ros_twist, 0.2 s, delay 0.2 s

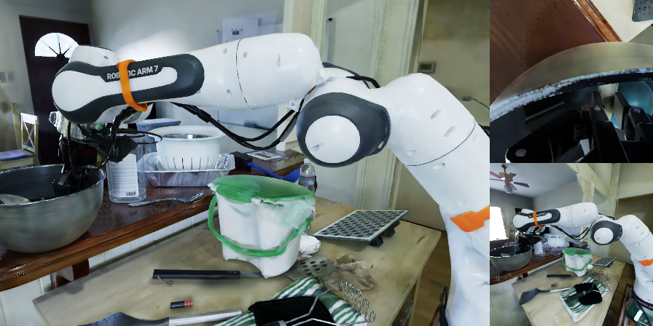R 710 400 227, 15 21 -97, -73 68 4, 18. Camera 7 617 518, 64 -72 -27, -74 -67 2

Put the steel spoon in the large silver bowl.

twist: {linear: {x: 0.001, y: -0.003, z: 0.002}, angular: {x: 0.00, y: 0.00, z: 0.00}}
gripper: {position: 0.030}
